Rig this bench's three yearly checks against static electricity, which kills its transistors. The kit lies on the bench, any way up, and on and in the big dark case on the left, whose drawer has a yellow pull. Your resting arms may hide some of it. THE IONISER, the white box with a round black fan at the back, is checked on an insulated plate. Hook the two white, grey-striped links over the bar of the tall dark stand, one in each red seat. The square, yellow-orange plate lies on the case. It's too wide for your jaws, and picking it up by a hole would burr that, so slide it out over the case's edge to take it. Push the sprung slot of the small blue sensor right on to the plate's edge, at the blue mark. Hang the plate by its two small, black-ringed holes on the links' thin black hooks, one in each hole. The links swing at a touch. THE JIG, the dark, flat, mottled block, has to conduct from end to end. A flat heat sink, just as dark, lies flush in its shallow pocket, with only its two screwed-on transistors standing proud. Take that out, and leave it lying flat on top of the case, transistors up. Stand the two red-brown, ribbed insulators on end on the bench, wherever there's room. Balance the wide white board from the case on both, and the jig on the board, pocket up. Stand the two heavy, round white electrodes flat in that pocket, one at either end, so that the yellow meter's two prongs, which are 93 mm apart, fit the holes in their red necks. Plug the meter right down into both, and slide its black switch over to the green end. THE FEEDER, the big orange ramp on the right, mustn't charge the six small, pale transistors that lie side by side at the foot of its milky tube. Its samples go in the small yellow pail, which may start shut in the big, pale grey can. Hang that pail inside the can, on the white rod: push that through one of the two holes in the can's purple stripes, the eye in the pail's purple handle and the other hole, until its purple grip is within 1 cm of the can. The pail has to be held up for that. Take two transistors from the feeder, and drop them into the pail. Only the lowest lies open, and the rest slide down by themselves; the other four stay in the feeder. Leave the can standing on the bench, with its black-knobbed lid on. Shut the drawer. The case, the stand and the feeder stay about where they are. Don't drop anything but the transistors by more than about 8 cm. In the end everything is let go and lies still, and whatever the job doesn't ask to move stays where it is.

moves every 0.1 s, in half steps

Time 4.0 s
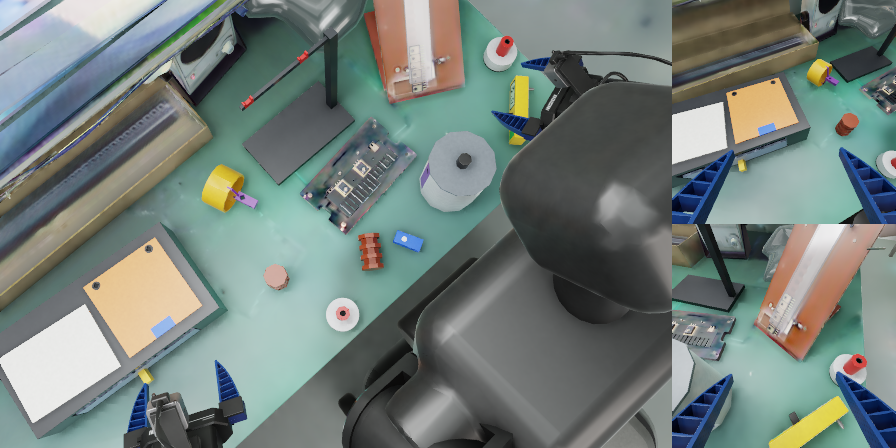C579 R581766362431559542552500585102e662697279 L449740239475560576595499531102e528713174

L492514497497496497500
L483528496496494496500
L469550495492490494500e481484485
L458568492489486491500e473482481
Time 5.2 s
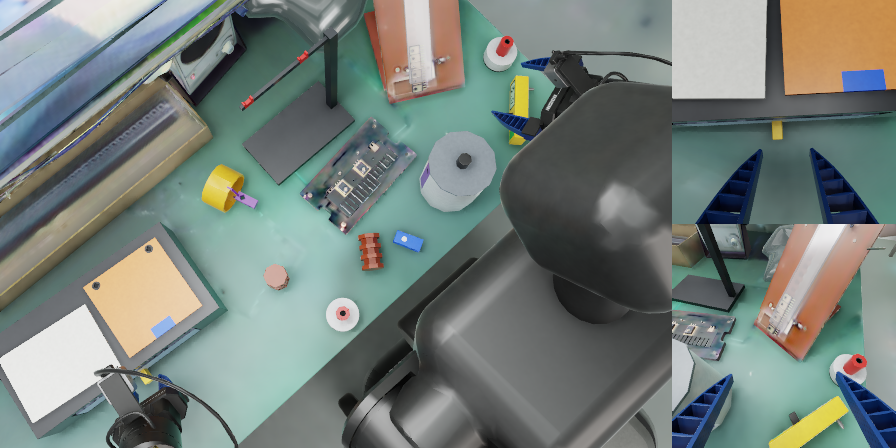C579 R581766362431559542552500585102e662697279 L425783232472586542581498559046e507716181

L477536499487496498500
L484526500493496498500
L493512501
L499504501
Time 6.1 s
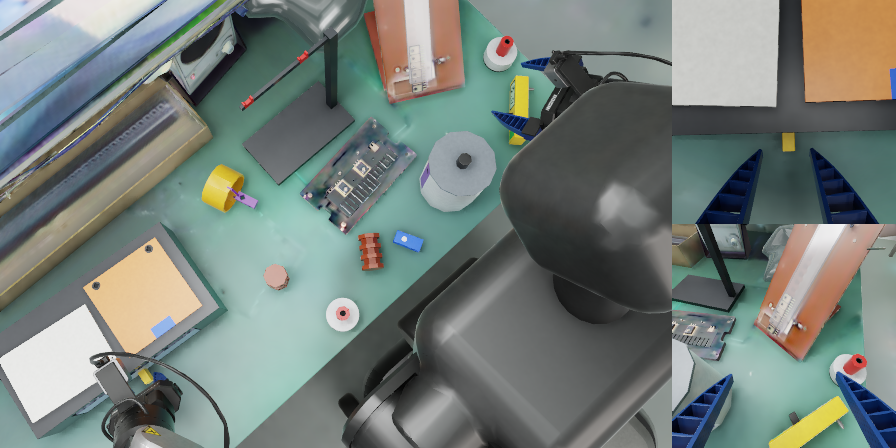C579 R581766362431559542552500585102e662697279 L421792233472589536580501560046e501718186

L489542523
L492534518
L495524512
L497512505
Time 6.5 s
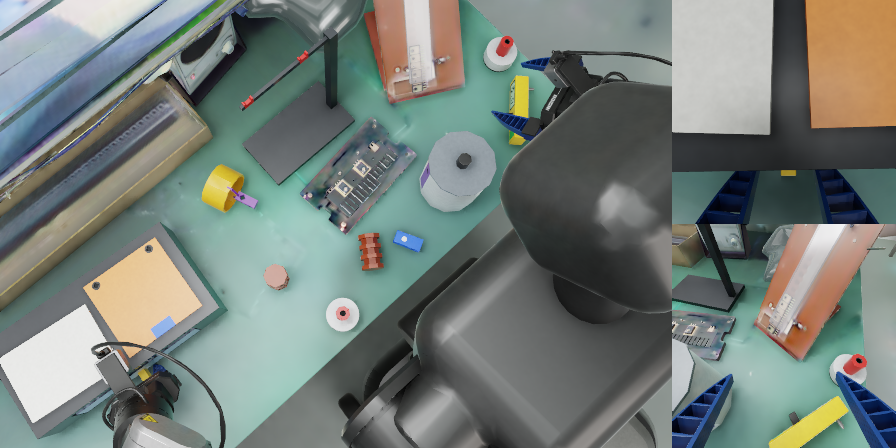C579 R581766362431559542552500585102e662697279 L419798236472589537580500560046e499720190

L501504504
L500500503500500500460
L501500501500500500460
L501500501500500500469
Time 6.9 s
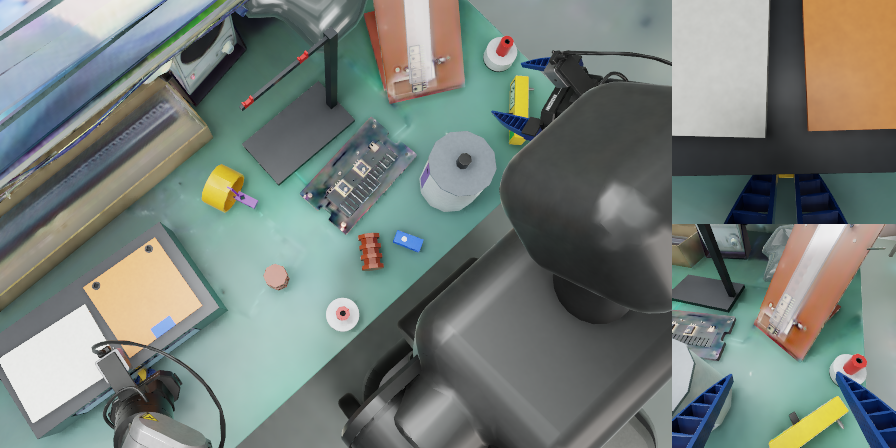C579 R581766362431559542552500585102e662697279 L419798236473589537580500560014e499720191

L500500500501500501488
L500500500501500501487
L500500500500500500487
hold
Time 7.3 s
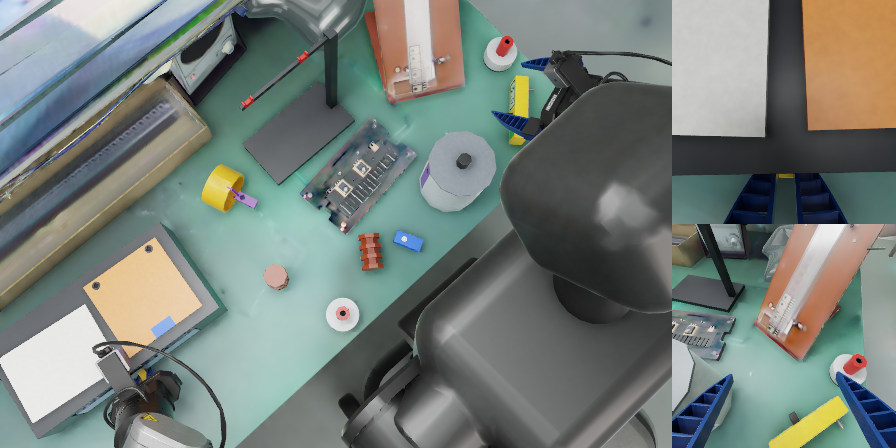C579 R581766362431559542552500585102e662697279 L419798236472589537580500560014e499720191

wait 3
L503504495
L508508488
L512508484
L516508478
L514508480
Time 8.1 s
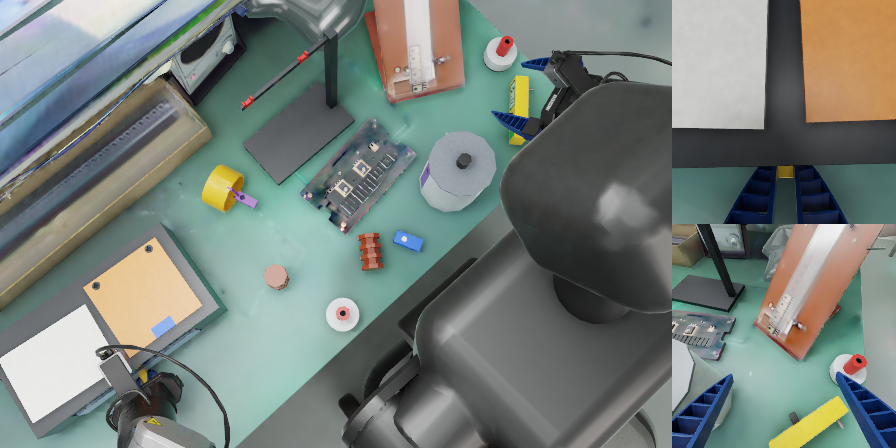C579 R581766362431559542552500585102e662697279 L420798236471588538580501560014e501720190

L512508484
L511508485
L511508485
L511508485
L511508485
L511508485
L511508485
L511508485
L511508485
L511508485
L511508485
L511508485
L519508476
L526508463
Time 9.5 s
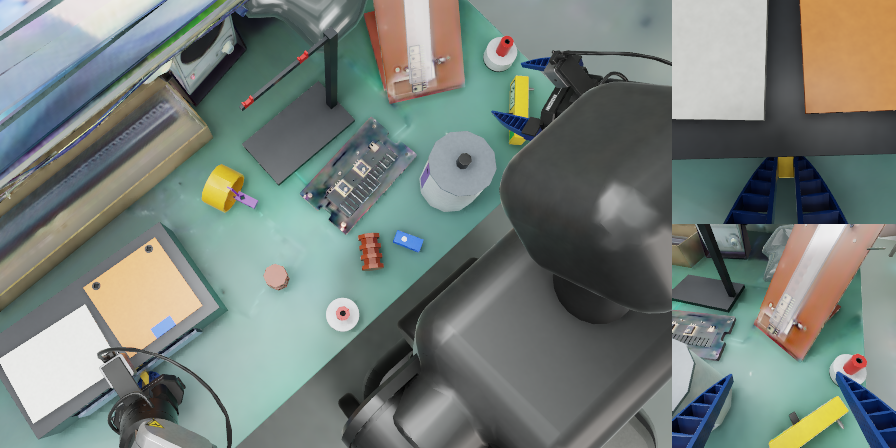C579 R581766362431559542552500585102e662697279 L421798234471588538580501560014e502720189

L537506448
L542506442
L548504434
L551504431
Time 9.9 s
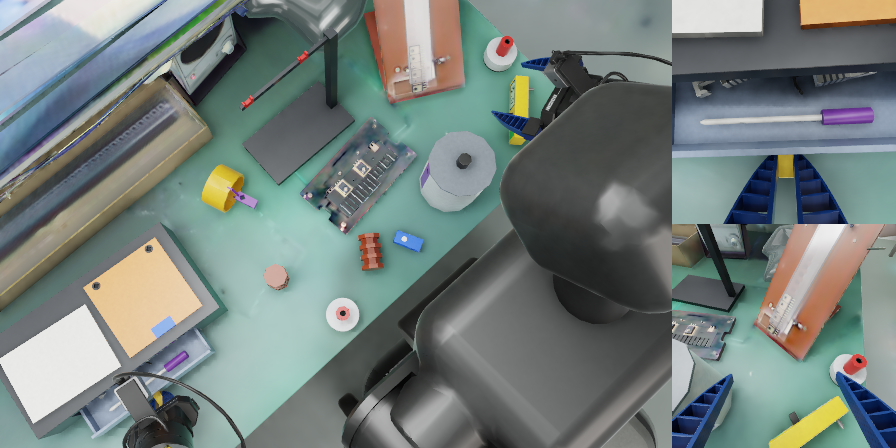C579 R581766362431559542552500585102e662697279 L428798225471588538580501560014e509718183

L554504425
L554504423
L550504429
L545502439
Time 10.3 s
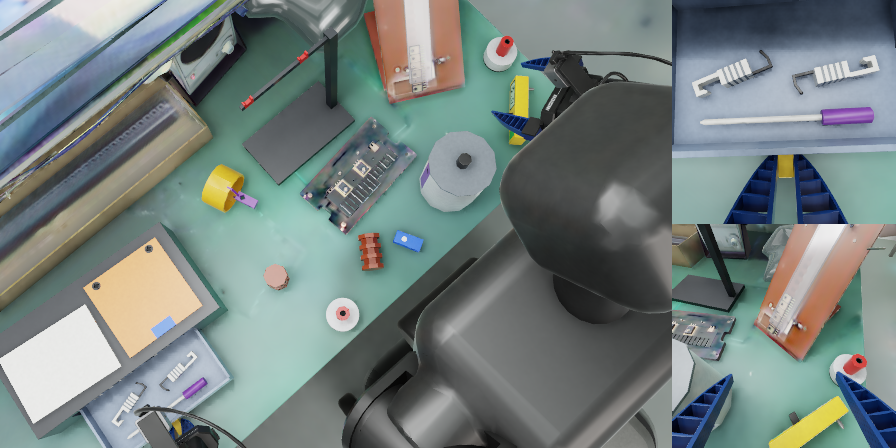C579 R581766362431559542552500585102e662697279 L437798213471588538580500559014e518716177

L530500458
L516500475
L508500485
L507502486
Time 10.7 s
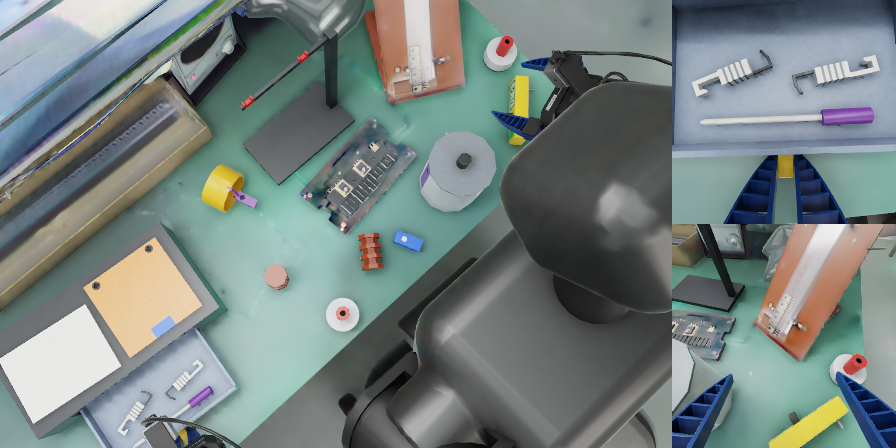C579 R581766362431559542552500585102e662697279 L439798211471588538580500560014e520715176

L507502486499500499532
L507502486499500499532
L503500492499498499524
L500498503500500500506
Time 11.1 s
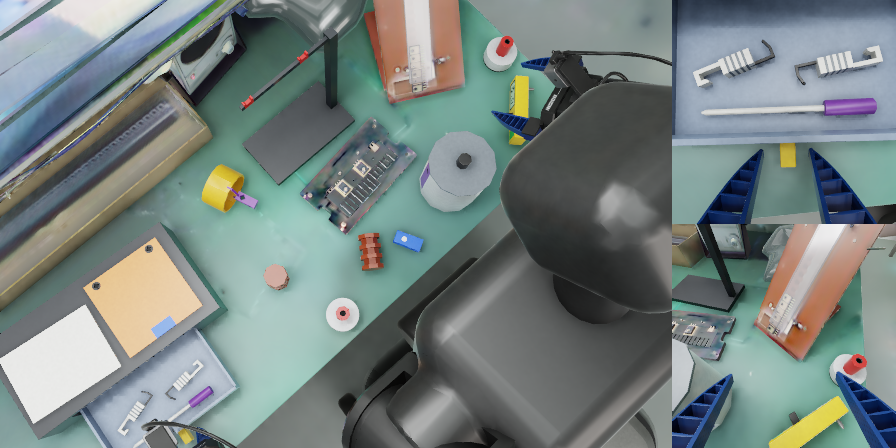C579 R581766362431559542552500585102e662697279 L440798209472589537580500560044e521714175

hold
hold
hold
L501484499
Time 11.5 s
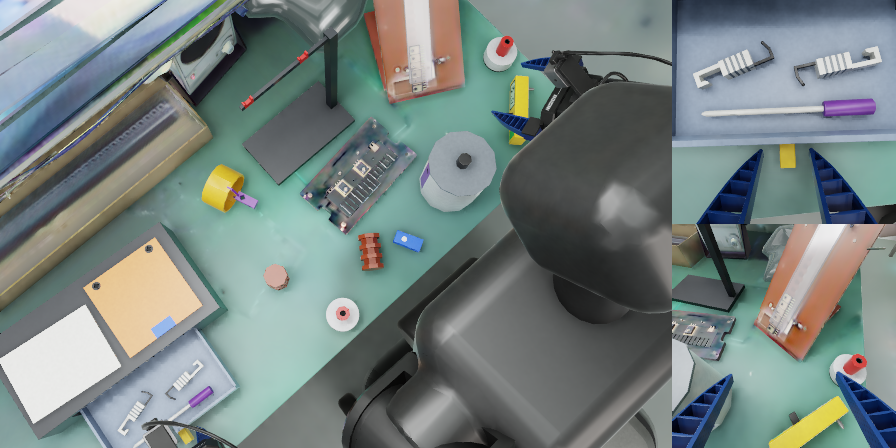C579 R581766362431559542552500585102e662697279 L440797209472589537580500560045e521714175

L503468497
L500448494497500500500
L500436497
L488436513490502495500
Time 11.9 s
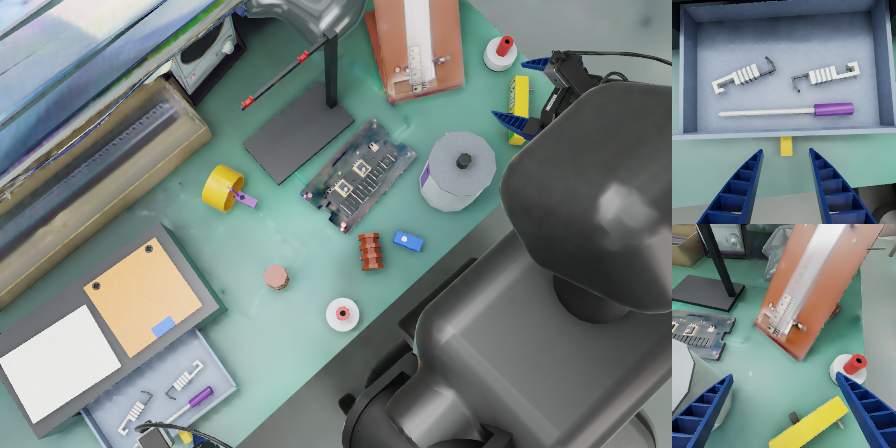C579 R581766362431559542552500585102e662697279 L440787209474590535580500560045e520710172

L480442526485500489500
L466438549481502487500
L464440559477504483500
L462446557478504487500e382452511
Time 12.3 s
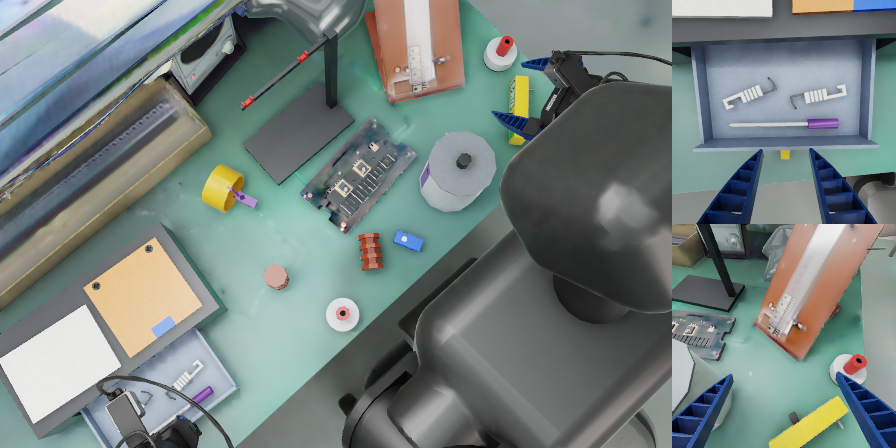C579 R581766362431559542552500585102e662697279 L434775217484596521579499561045e504705172

L464454547484504490500e396444512
L483472529486504491500
L484480522490502495500
L494492511e471474504
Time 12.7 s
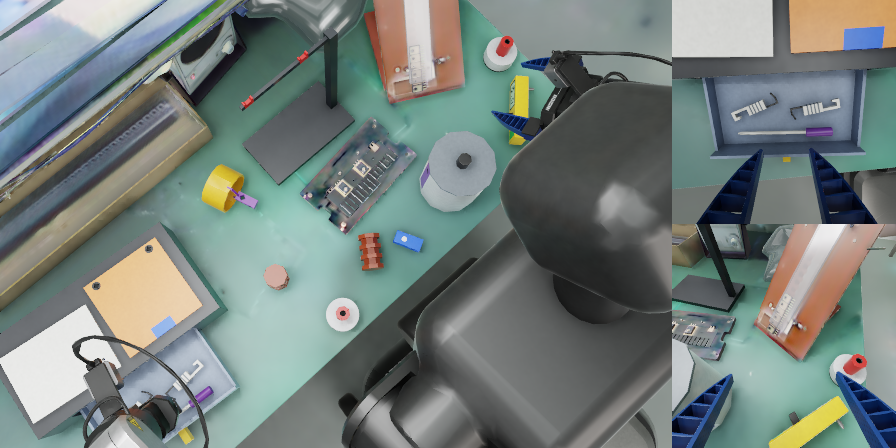C579 R581766362431559542552500585102e662697279 L430769223490599514580500560045e490698175

L497496505e486478496
L502502496
L503502497
hold
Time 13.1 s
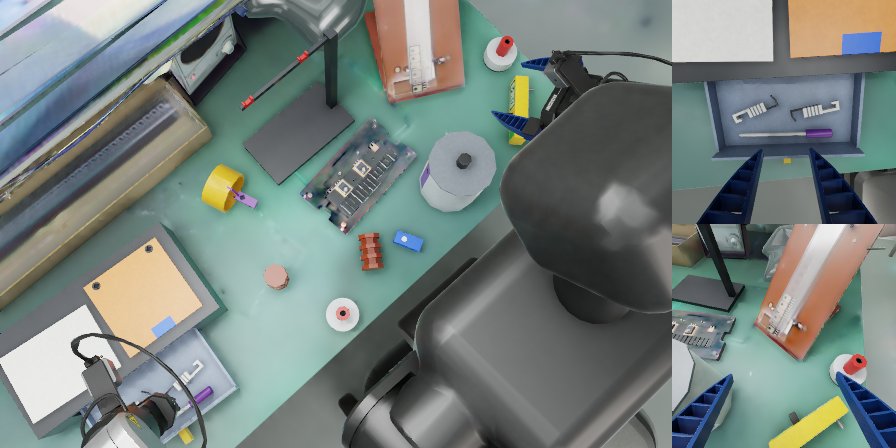C579 R581766362431559542552500585102e662697280 L430769223490599513580501559045e488696174

hold
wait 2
R492488491500492500500
R484476485499484499500
R473454473497470497500
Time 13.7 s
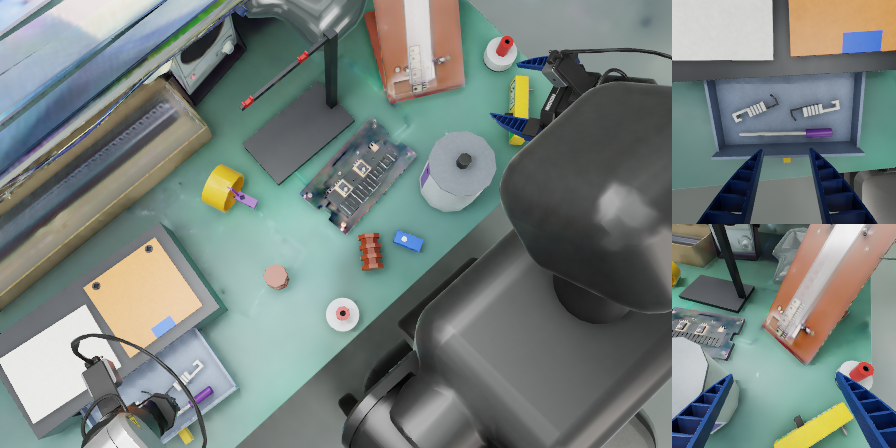C579 R578762359428560535545501590102e665695283 L430769223490599513580501560045e488696174

R466440461496460496500
R464446457499452493460
R465456454499450493460
R462466451502444490460
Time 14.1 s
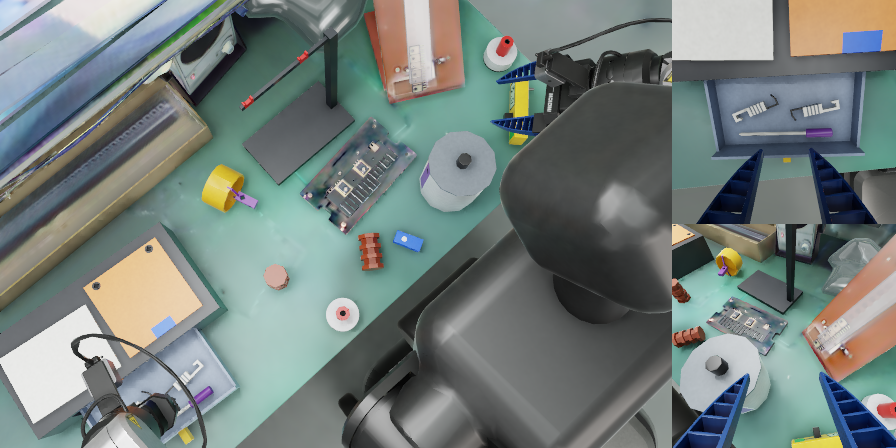C579 R571753349424564508512502599063e670688299 L430769223490599513580501560045e488696174

R462476448505438488475
R469482453505442485488
R474486456507446483500
R483502459507448483500
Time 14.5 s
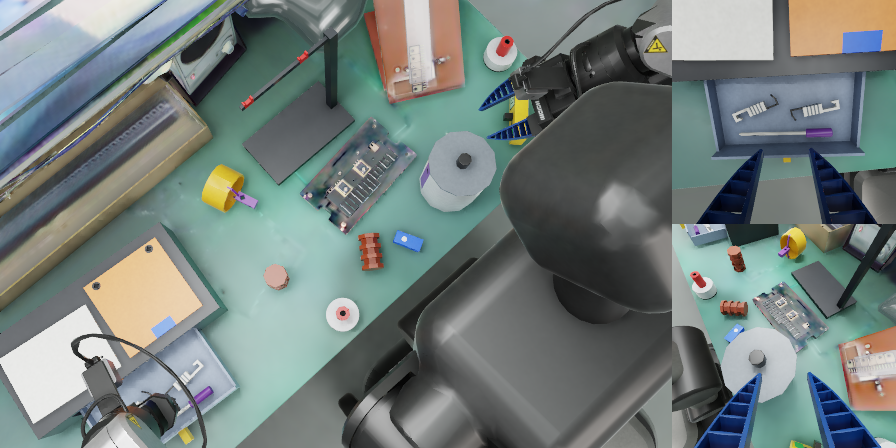C579 R566750339434573481472500596045e668684319 L430769223490599513580501560045e488696174

R488518462510450484500
R493530471510460484500
R493532477508468485500
R494526484505476490500
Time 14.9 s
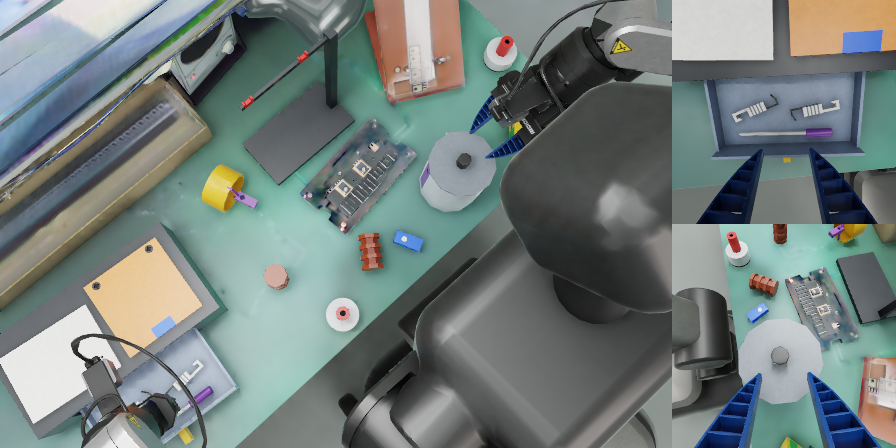C579 R565756332450581469447500585045e662684334 L430769223490599513580501560045e488696174

R495516491503482495500
R499508499503492497500
hold
hold
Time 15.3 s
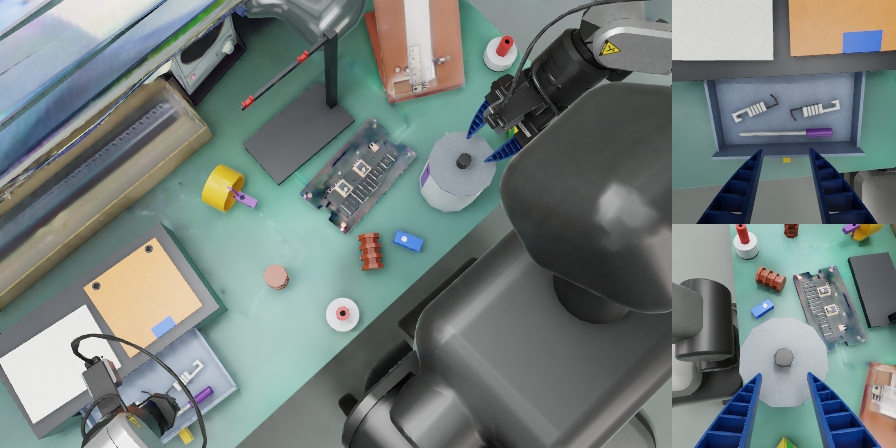C579 R565758332453582467443500582045e659685337 L430769223490599513580501560045e488696174

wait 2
R492514494
R484528488
R477534483
R474536483500498500500
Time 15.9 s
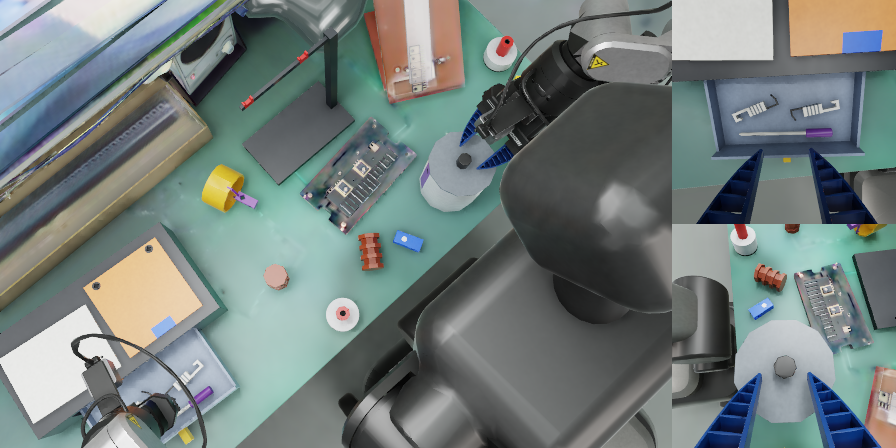C579 R562763330454583468442499582045e657690336 L430769223490599513580501560045e488696174

R480528486
R485518489
R493510495
R496504498
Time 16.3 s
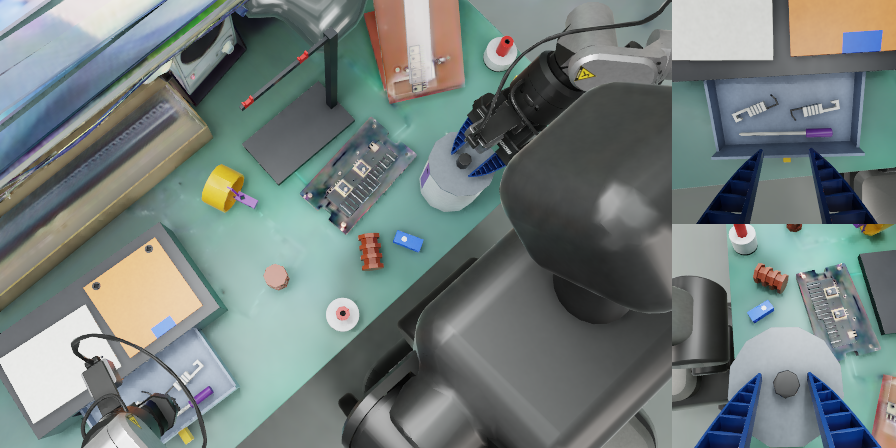C579 R560767328454583467442499581045e655694336 L430769223490599513580501560045e488696174

R499500501500500500460
R499500501500500500460
R499500501500500500470
R499500501500500500478
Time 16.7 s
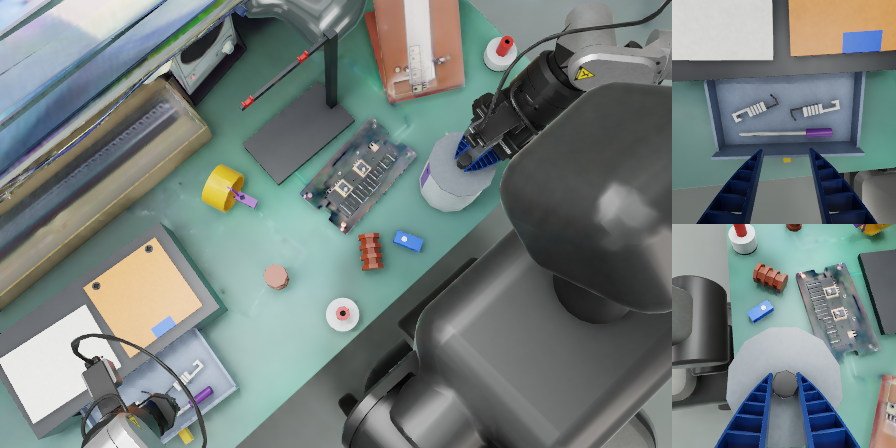C579 R560767328454583468442499581023e655693337 L430769223490599513580501560045e488695174

R500500500500500500478
R500500500500500500478
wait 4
R500484500 L497506500500510497500
R500466500 L493512498502520496500
R504460510 L483522499500534494500e465470509
R510462520 L479530497501548492500e452464518
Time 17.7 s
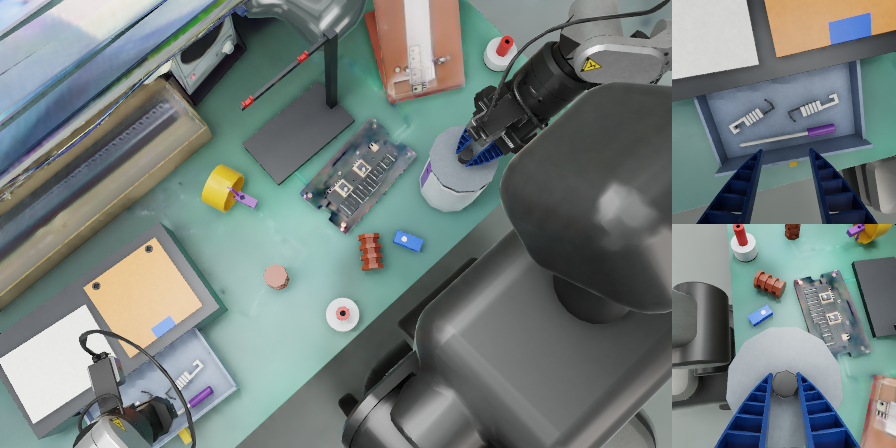C579 R560760329453582467442499581023e655691338 L429772223497599515591497541045e484693176

R515476529500502500490 L479526492500544494485
R518486535 L483522496502534496485
R520492538 L483518499503532497492
R519492539 L483518499501532499500e472486522
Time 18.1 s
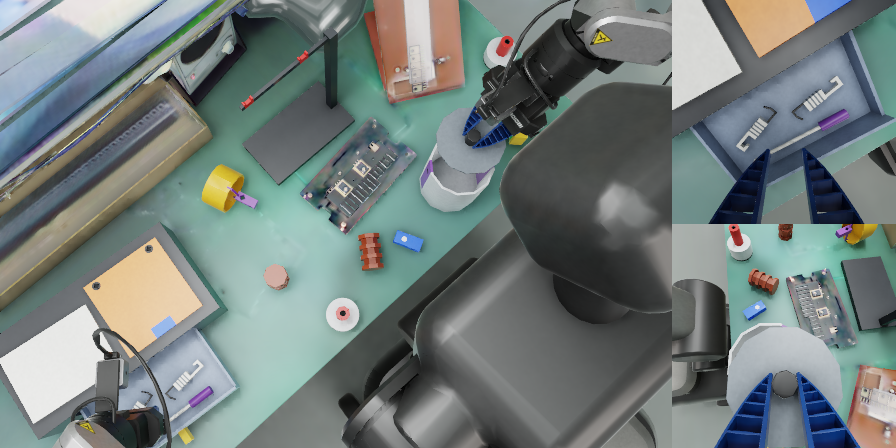C579 R562757336453582467442499581023e657686339 L426777222504599516599494514031e478692181

R523496547 L483516499501532499500e472484522
R526498554500504497490 L482516495503534500500
R528500558 L482516497503532500500
R526500554 L483516499503532500500
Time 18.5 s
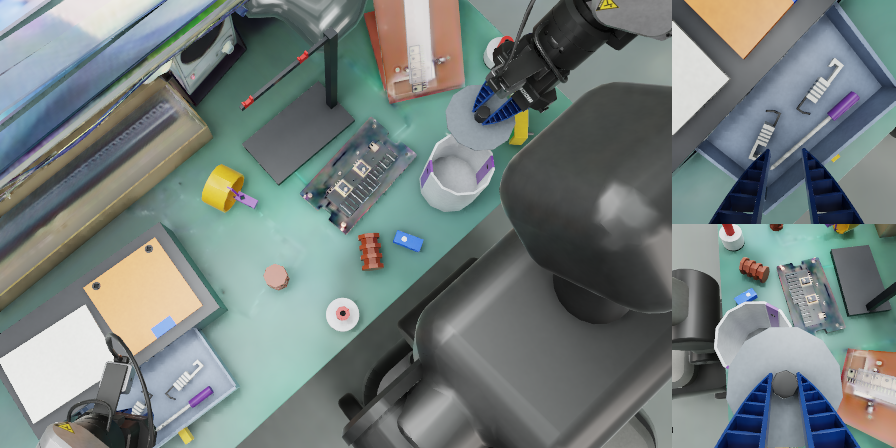C579 R567756346453582468443500582023e657684341 L423780221509598516599493487031e474691186

R531502569 L476518497505542503500
R533502586 L472520495507550505500
R532498576 L473518497507544505500e476502540
R530494559 L476514500505536506500e478498535
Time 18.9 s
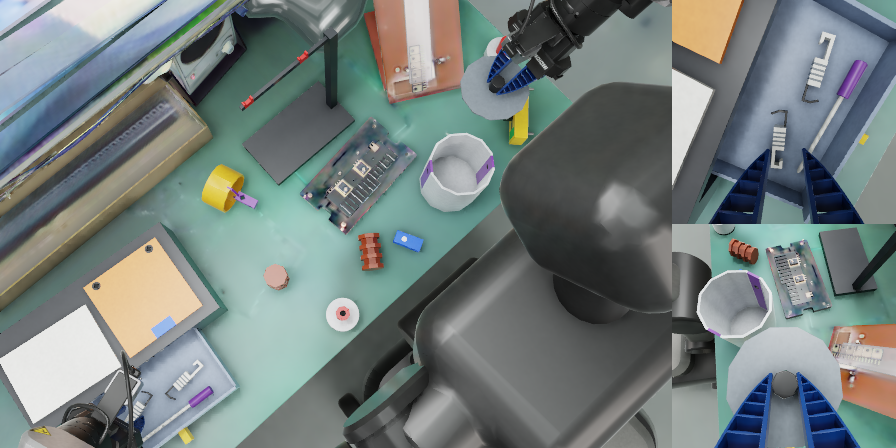C579 R574757360453582468443500582023e655683342 L418784219511598517589498455031e470693193

R522502537e498478513 L482508495501524504500
R514512525e498480513 L486504499503516503500
R502540506 L494504502501508501500
R490560495
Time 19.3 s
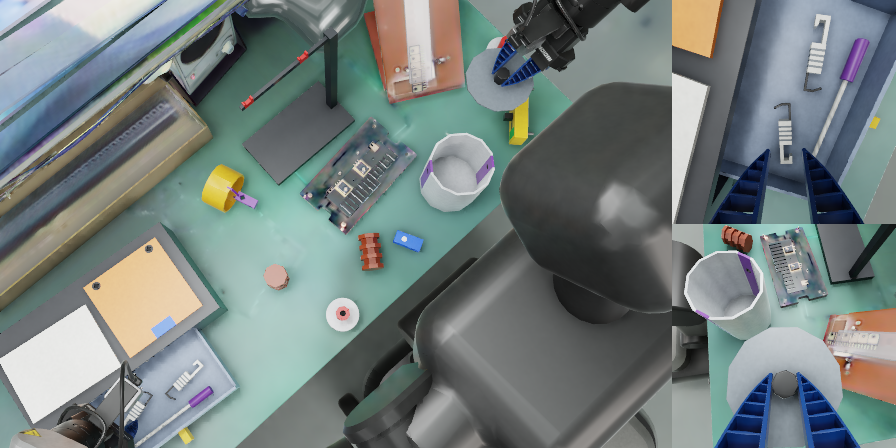C579 R576762364454583469443500582023e654684344 L416785218511598516584500446031e468693196

R480588483500498500490
R476606481
R472606477
R473602481
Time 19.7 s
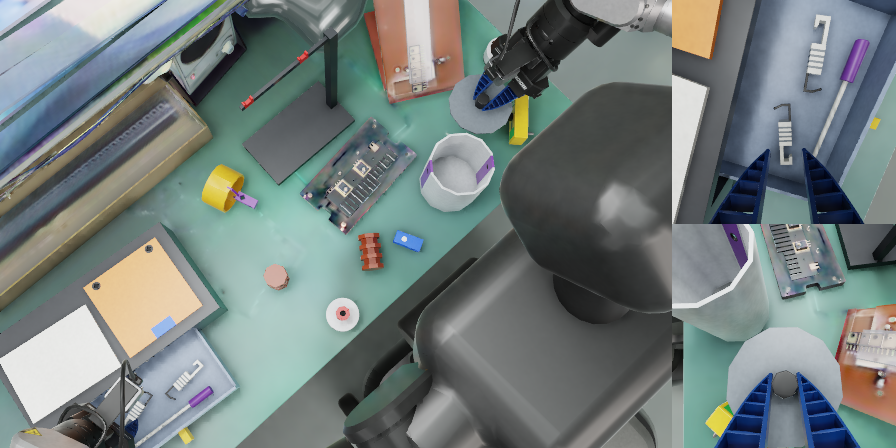C579 R571783361454583468442499582023e648696342 L416785219511598516584500446031e468693196

R480588486499498501490 Le494488500
R485576489 Le494486500
R490556498 L498498494
R494540500
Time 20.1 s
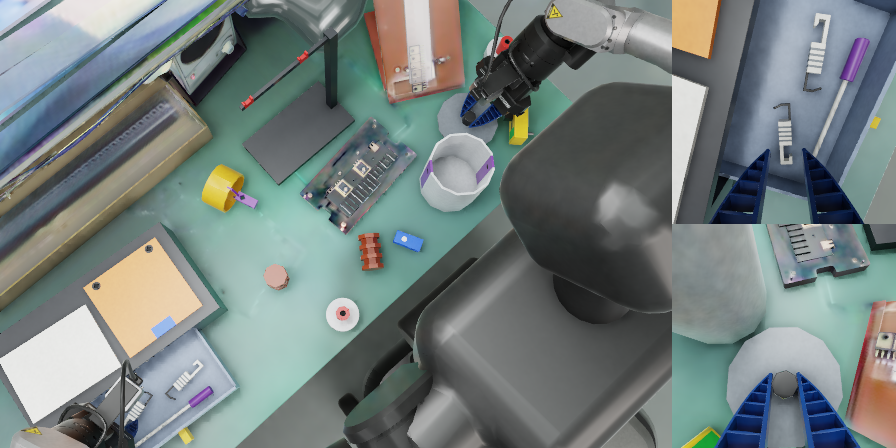C579 R569797359454583467442500581023e641705340 L416785219511598516584500446031e468692196

R497526503
R499520501
R499510501
hold
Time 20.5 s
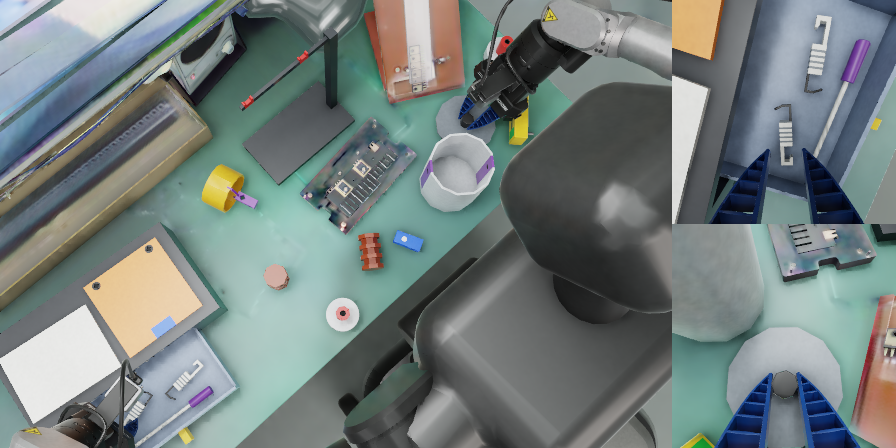C579 R569800359454583467442500581023e640706340 L416785219511598516584500446031e467692196

hold
hold
R499502501500500500520 L501512501
R499502501500500500520 L502526506
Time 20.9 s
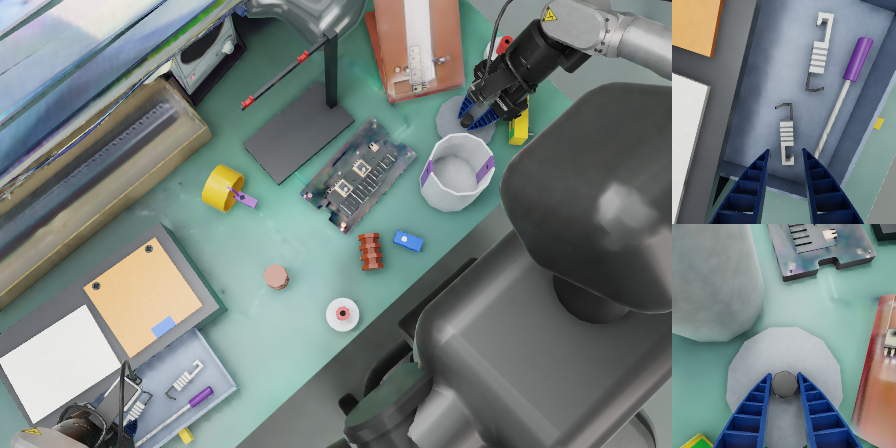C579 R569800359454583467442500581032e640706340 L415787219510598516584500446031e467692197

R505490506501500501516 L508540509
R514478509 L506548510
R526466514 L505544509
R533462513 L505538512
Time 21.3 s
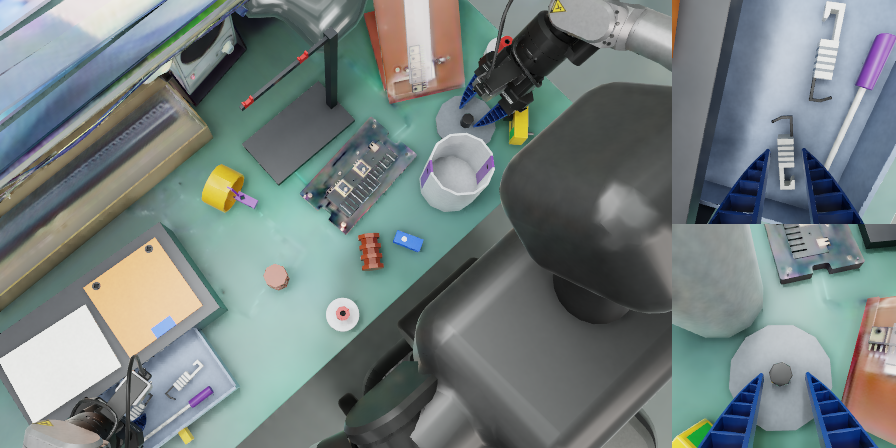C579 R571795361453582468441498581042e642704341 L416795220511598516584500446031e467697203

R526470512 L504526507
R521480508 L505520506
R514490501 L501510501
R510498499 L503504503
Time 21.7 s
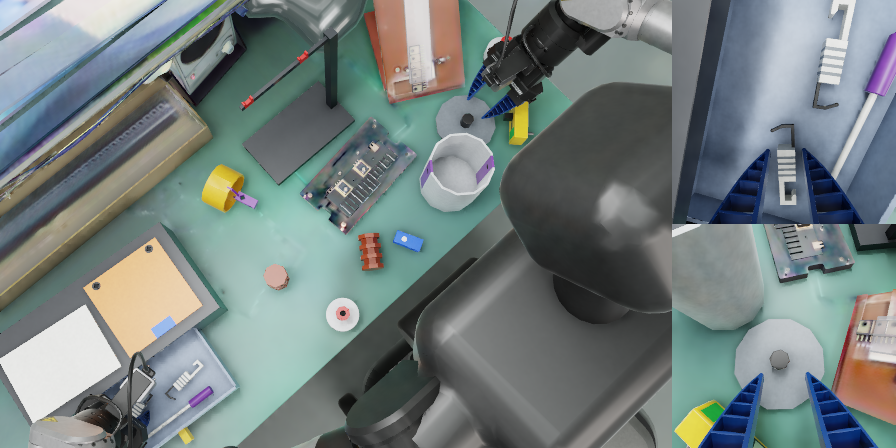C579 R573791363453582468441498581042e644701342 L417799221511598517584500446031e467699206

R507502496 L501500501500502500470
R507502496 L501502501500502500470
R507502496 L501502499500500500484
R507502496 L501502499499500499486
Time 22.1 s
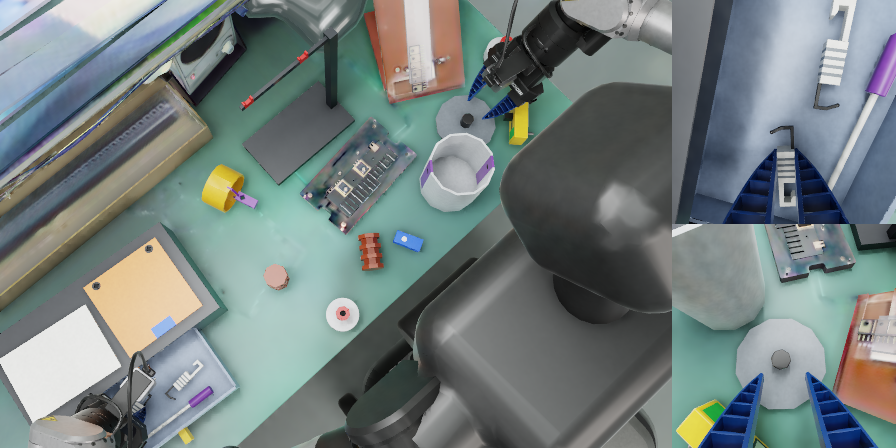C579 R573791363453582468441499581042e644701342 L417798221511598517584500445016e467699206

R506500498 L501502499500500500486
L501502499500500500486
hold
hold
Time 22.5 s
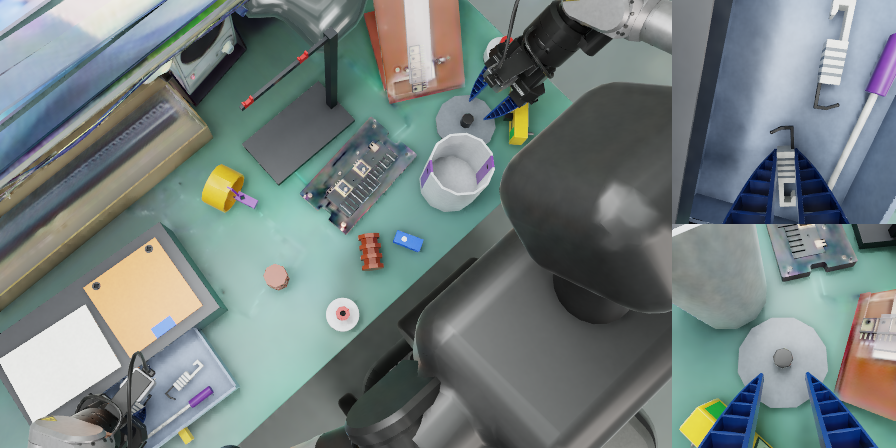C579 R574791363454582468442499581042e645700341 L416798221511598517584500445016e467699206

hold
hold
R487490498503498500500 L500482500
R472480495506496500500 L500464500
R447464491511490504500 L499436499
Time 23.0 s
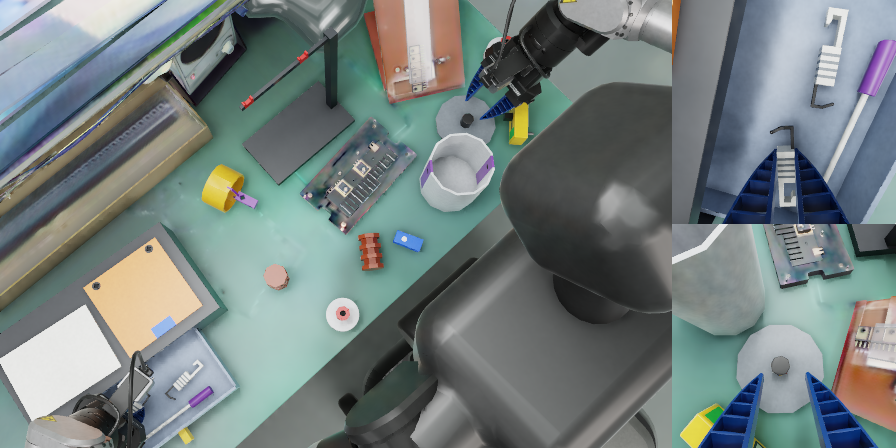C579 R571788362454583469440497580042e645700342 L417794222511598516584500446016e467696201

R427450487514486504500 L500418500
R406432484518484508500 L510420505502496496490
R398422484521482508500 L521432511503490492490
R398418475522482510492 L541450522505480488490
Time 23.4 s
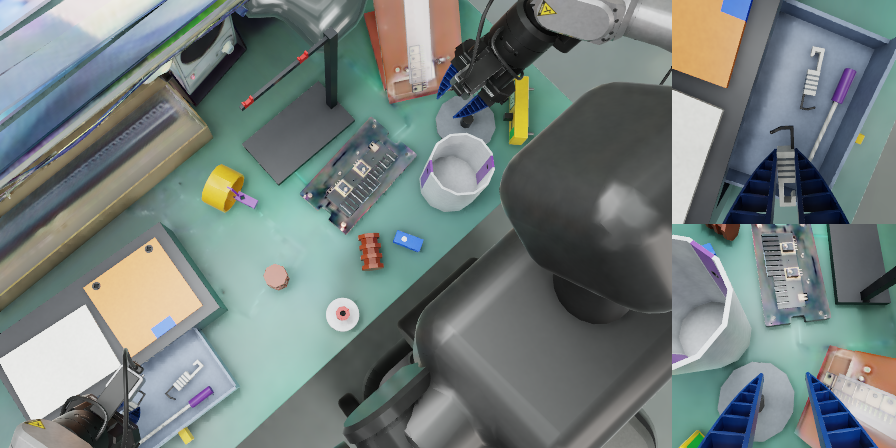C579 R554776358454585475434486574040e642698346 L420779224514597519588497452016e469688191

R398414472522482510492 L555460532507470483490
R404414467521482511500 L579468547510460472490
R403410466520484514500 L594470558513452467490
R409410457520486514500 L601472569511450461490e518480469
